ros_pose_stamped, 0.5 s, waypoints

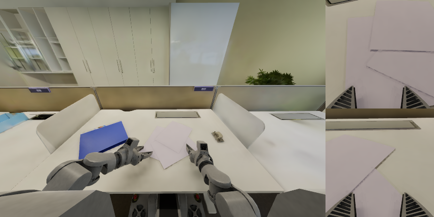R 306 -185 25, 87 -6 -50, -6 -100 0, 68. L 269 137 28, 65 -41 -65, -53 -85 0, 68. Base. Camera -122 26 582, 87 0 -50, 0 -100 0
right_pose: {position: {x: 0.3058, y: -0.1849, z: 0.0248}, orientation: {x: 0.865, y: -0.027, z: 0.501, w: 0.016}}
right_gripper: {position: 0.0682}
left_pose: {position: {x: 0.2693, y: 0.1367, z: 0.0285}, orientation: {x: 0.872, y: -0.250, z: 0.404, w: 0.118}}
left_gripper: {position: 0.0681}
base: {forward: 0.0000, left: 0.0000, turn_left: 0.000}

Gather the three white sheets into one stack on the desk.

right_pose: {position: {x: 0.3055, y: -0.1841, z: 0.0245}, orientation: {x: 0.866, y: -0.024, z: 0.499, w: 0.016}}
right_gripper: {position: 0.0683}
left_pose: {position: {x: 0.2711, y: 0.1352, z: 0.0260}, orientation: {x: 0.873, y: -0.243, z: 0.407, w: 0.115}}
left_gripper: {position: 0.0678}
base: {forward: -0.0008, left: -0.0001, turn_left: 0.000}
